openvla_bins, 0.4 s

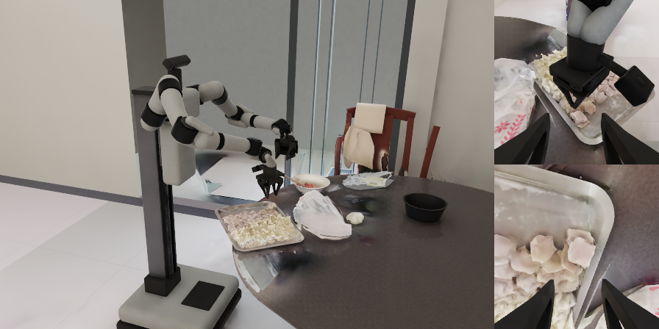R 100 124 1813, 8 92 39, 84 -27 47, 40. L 148 -32 1880, -31 60 -74, -95 -11 31, 44. Camera 820, 0 -94 -34

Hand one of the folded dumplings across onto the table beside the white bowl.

129 134 131 124 143 142 112 128 128 128 128 128 128 126
